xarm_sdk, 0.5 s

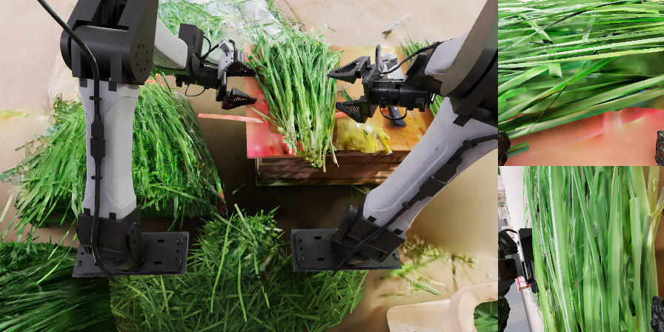R 362 -238 357, 48 73 -48, -26 -40 -88, 93. L 424 -34 304, -2 -95 -31, -100 2 1, 94. Camera -83 -3 859, 44 -3 -90, -2 -100 2
right.set_servo_cartesian([362.1, -237.7, 357.2, -118.7, -0.2, -33.5])
right.set_gripper_position(841)
left.set_servo_cartesian([423.8, -34.4, 303.8, 178.4, -72.2, -89.4])
left.set_gripper_position(850)

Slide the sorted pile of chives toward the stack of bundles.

right.set_servo_cartesian([361.4, -233.3, 353.5, -118.6, 0.5, -34.3])
right.set_gripper_position(850)
left.set_servo_cartesian([429.1, -38.5, 306.0, 176.5, -72.0, -86.8])
